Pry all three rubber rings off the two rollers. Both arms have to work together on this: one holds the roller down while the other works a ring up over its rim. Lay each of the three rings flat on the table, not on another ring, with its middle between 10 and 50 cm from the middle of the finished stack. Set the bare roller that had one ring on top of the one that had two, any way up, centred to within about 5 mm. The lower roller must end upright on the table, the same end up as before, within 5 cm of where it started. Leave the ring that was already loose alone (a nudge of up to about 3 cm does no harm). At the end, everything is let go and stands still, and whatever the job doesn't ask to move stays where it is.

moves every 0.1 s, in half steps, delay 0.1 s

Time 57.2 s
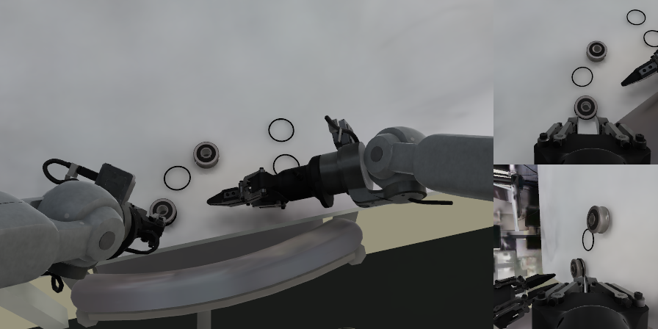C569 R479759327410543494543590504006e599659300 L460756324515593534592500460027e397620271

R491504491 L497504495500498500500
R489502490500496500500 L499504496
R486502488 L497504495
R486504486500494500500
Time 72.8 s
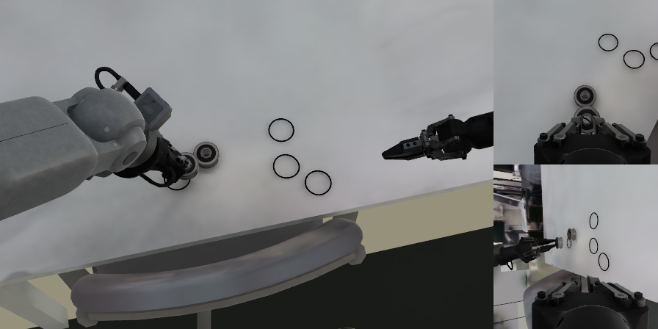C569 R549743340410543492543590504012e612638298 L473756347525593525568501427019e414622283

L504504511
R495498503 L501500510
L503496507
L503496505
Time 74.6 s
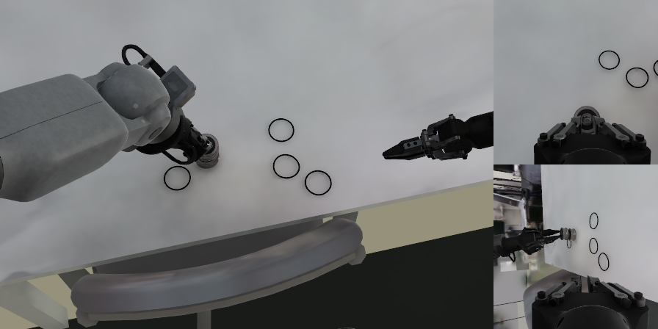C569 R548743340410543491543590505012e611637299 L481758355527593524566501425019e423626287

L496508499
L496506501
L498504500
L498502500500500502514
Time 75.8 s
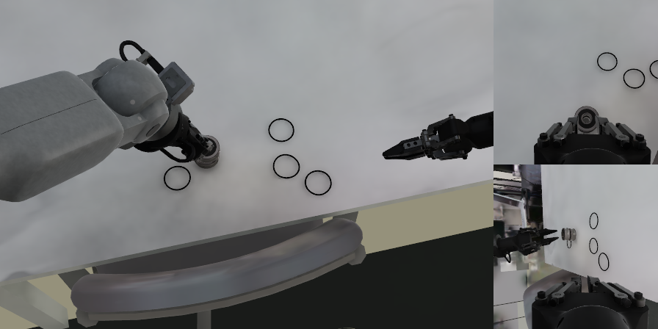C569 R548743340410543491543590505012e611637299 L479751354527593525566501425028e418622285

L467440465
L458444455
L455448451
L462462458
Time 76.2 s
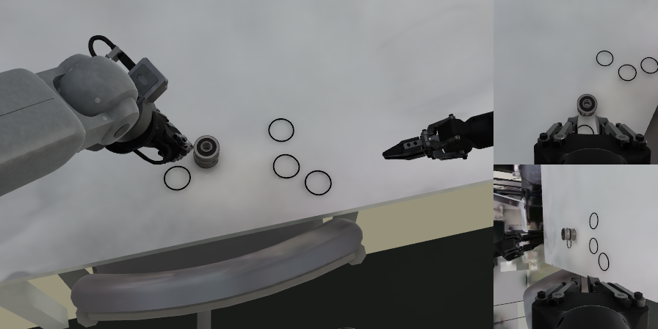C569 R548743340410543491543590505012e611637299 L471739347527593525566500425028e410612279

L472474468
L487488480e501470492
L493498491e512478502
L499502496
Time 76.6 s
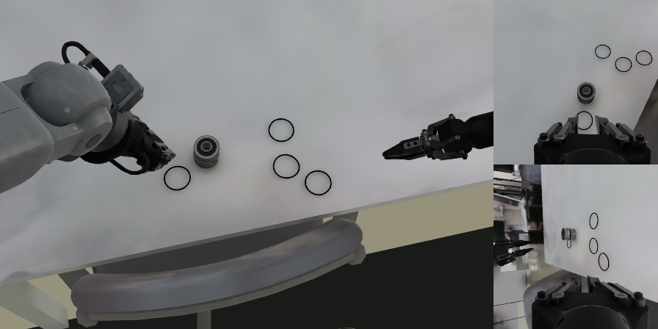C569 R548743340410543491543590505012e611637299 L468736344527593525566501425028e407606275

L499502494
L501500496
L501500496
hold
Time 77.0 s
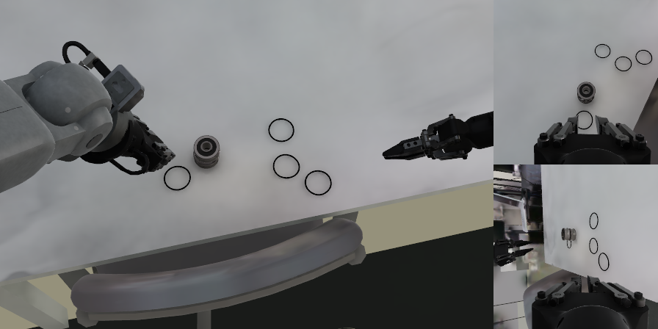C569 R548743340410543491543590505012e611637299 L467736344527593525566501425028e407606276

hold
hold
hold
hold
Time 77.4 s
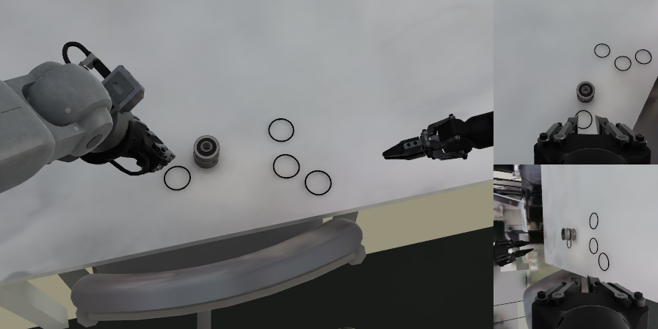C569 R548743340410543491543590505012e611637299 L467736343527593525566501425028e407606276

hold
hold
hold
hold
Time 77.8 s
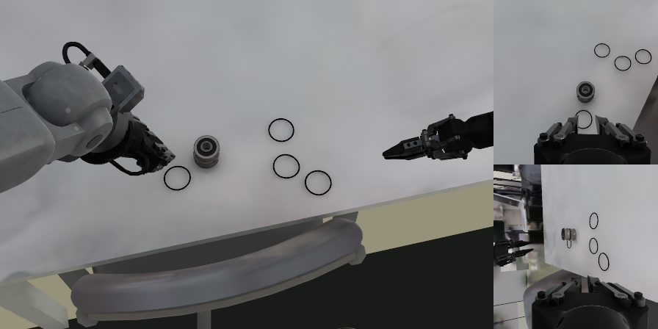C569 R548743340410543491543590505012e611637299 L467736343527593525566501425028e407606276

hold
hold
hold
hold
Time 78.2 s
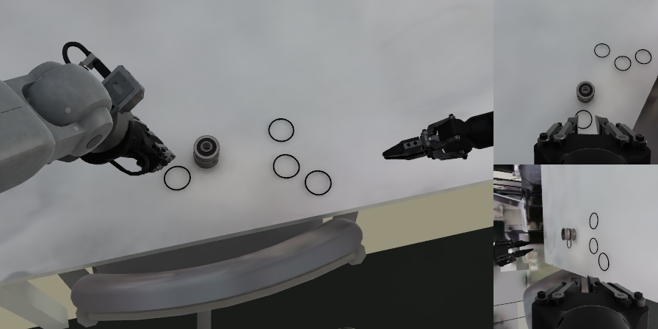C569 R548743340410543491543590505012e611637299 L467736343527593524566501425028e407606276

done
